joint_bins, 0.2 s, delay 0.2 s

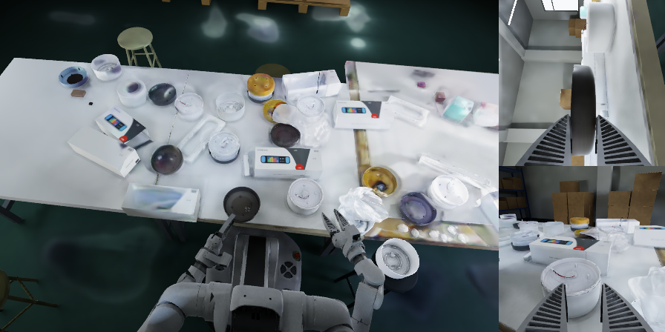R joints -121 -8 37 -141 13 -35 46, 450 -307 166, 87 35 -34, 37 -93 -1, 51. L joints 132 32 8 -118 75 -2 25, 407 126 99, 91 -41 0, 0 0 -100, 36. Camera -112 25 1411, 53 3 -85, 10 -99 2

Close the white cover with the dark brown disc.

128 128 128 128 128 128 128 110 129 129 127 124 127 129 126 57
